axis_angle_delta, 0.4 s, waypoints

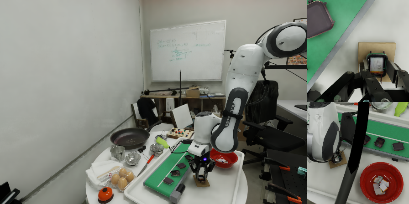R 500 62 33, 0 1 -100, -83 -56 0, 35. Camera 331 745 604, 53 -81 -24, -84 -54 -4

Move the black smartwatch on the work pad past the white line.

position: 1.6 -2.5 6.0; rotation: -0.66 -0.58 0.48 0.3; gripper: 0.0
